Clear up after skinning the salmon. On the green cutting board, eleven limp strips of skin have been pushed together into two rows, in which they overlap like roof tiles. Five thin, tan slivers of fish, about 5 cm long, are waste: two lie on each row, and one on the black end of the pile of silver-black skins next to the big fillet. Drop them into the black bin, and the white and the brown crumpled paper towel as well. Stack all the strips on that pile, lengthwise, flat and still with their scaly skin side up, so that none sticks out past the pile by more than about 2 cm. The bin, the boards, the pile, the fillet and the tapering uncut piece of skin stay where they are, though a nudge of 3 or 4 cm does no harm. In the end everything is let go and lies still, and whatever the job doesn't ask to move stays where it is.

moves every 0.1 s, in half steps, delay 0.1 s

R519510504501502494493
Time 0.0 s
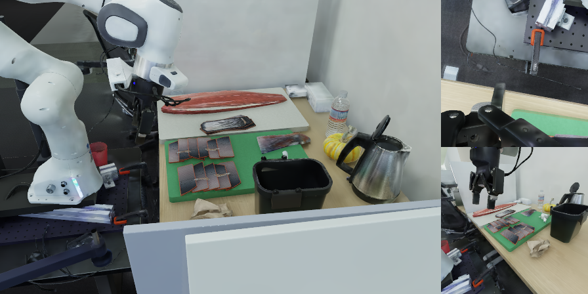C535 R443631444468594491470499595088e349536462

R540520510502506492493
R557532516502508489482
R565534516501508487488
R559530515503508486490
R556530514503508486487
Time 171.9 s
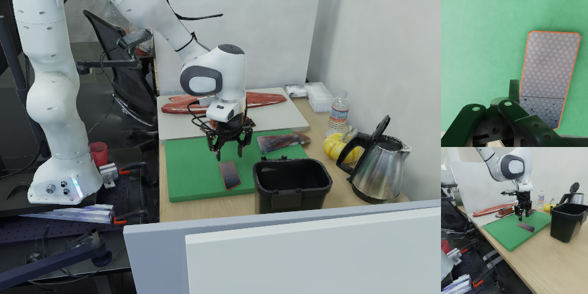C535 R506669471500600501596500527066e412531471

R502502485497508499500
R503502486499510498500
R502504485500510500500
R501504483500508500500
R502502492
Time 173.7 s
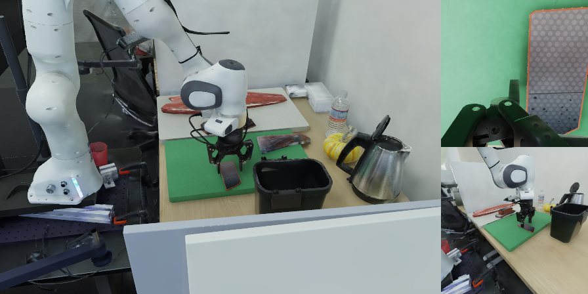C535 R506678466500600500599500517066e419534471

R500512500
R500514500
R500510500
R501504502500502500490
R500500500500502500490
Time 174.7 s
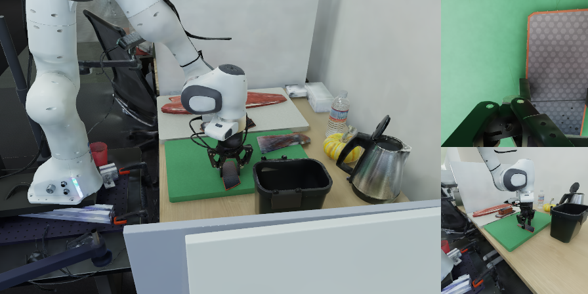C535 R506681466500600500599500516051e421535471

R498500501500500500494
R499478506500500500460
R499454510
R500436519501486502490
R498438523501470502490
R500458538500464500490
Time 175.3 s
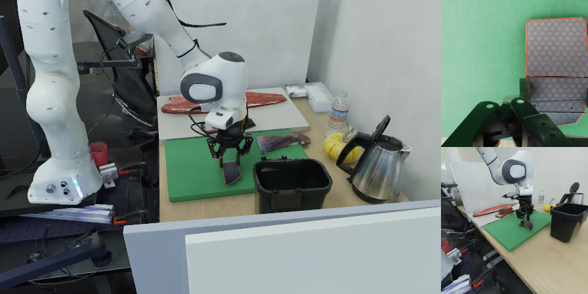C535 R506672469500600500597500524051e415532471

R499470550500464500490
R499482562500464500490
R500484564500462500490
R501484566500462500490
R501482566500464500490
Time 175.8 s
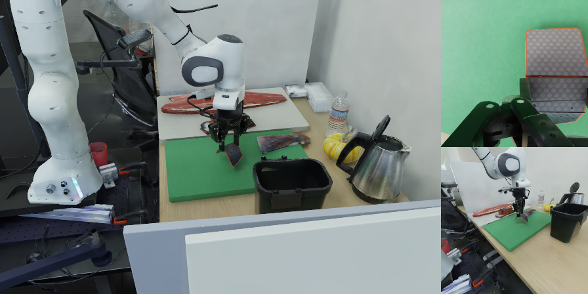C535 R506665484500600500583500556051e410531473

R502482563500464500490
R500484564500462500490
R501484566501462502490
R501484566501464502490
R504484566501464502490
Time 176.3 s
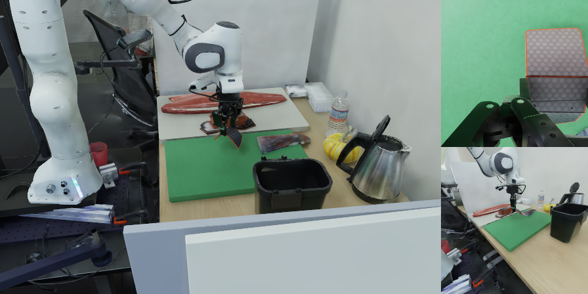C535 R505661502500600500557500582051e409531476

R502486567500462500490
R502486567500462500490
R501484566500464500490
R503484564501464502490
R504484566501462502490
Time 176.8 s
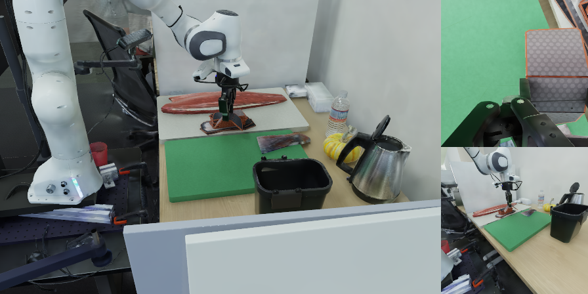C535 R505658520500600500525500597051e411532479

R504486566500462500490
R500486568500464500490
R502492563500464500490
R505496556501462502490
R505520535500468500490
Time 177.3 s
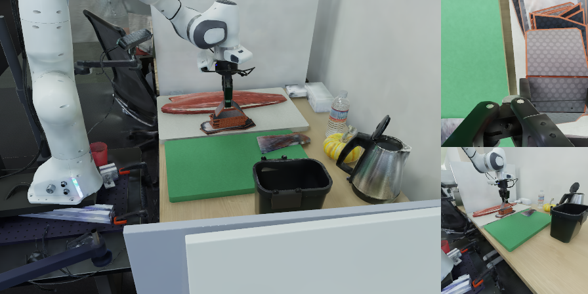C535 R505655537500600500489500599051e413533483

R503536517500476500490
R503536505500482500490
R504526502500492500490
R503518501
R503520501
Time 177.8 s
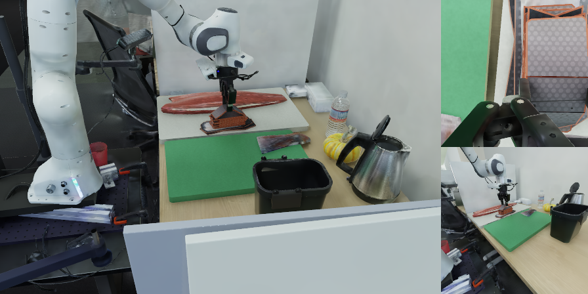C535 R505662541500600500473500596051e418536486

R503518501
R503514501
R503512501
R503514501
R503514501
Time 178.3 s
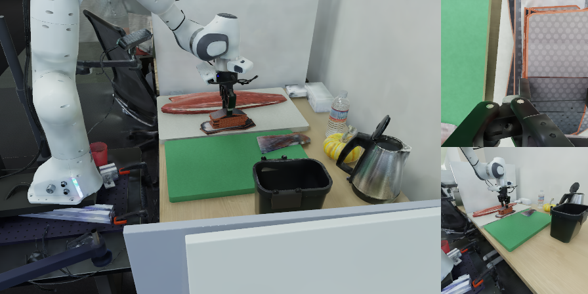C535 R505666541500600500473500596051e420537487

R503506501500500500515
R503502501500500500515
R503498501500500500515
R502498499500500500509
hold
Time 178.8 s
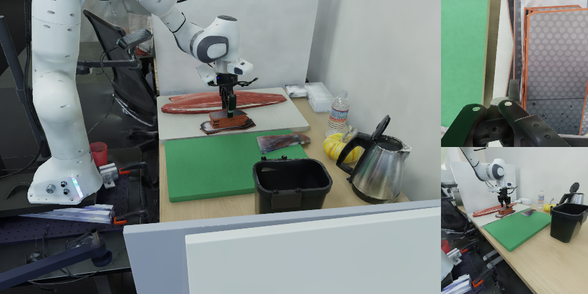C535 R505668541500600500473500596066e421537487

hold
R502480499
R502462499
R500434500
R497422499
R498414501
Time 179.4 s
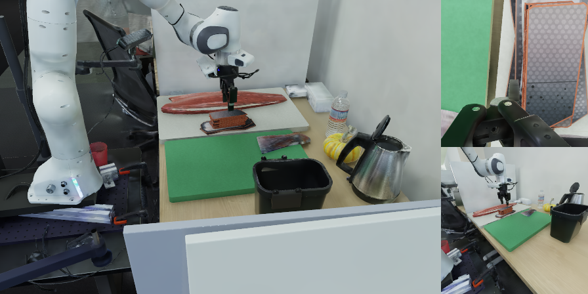C535 R506658541500600500473500596066e417535485

R498414501
R498452501
R497490499
R498512501
R501504502
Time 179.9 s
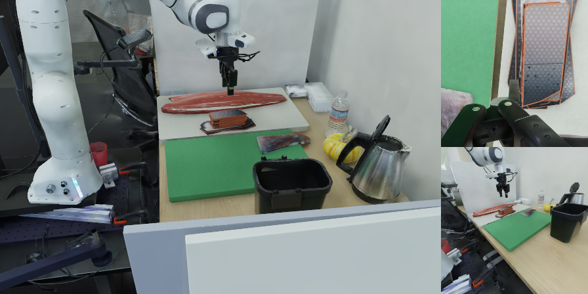C535 R505645541499600500473500596066e411532483

hold
hold
hold
hold
hold
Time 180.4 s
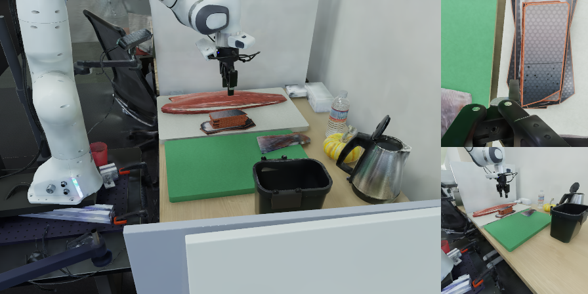C535 R506645541500600500473500596066e411532483

hold
hold
hold
hold
hold
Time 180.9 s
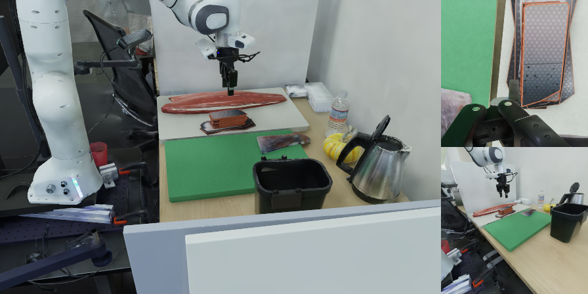C535 R506645541500600500473500596066e411532483

hold
hold
hold
hold
hold
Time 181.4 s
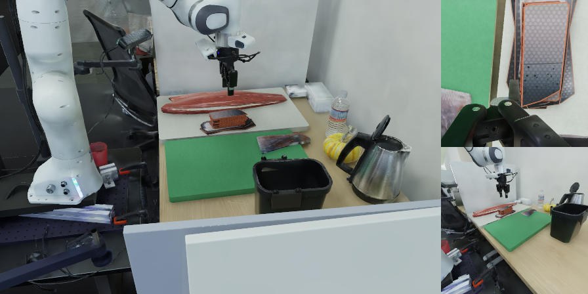C535 R506645541500600500473500596066e411532483

done
